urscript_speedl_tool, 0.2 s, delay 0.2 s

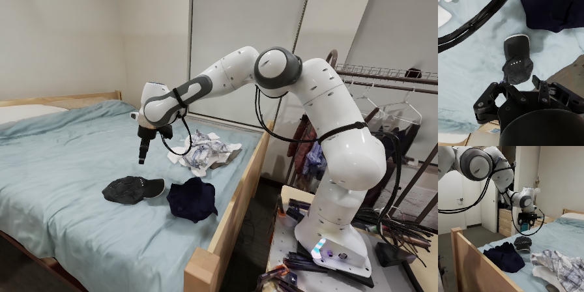R -315 405 672, -23 97 -5, 28 2 -96, 66. Camera 587, 4 41 91, 100 -10 0

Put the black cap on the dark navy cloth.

speedl(in_tool([0.000, 0.002, 0.003, 0.00, 0.00, 0.00]), a=5)
rq_move(63)
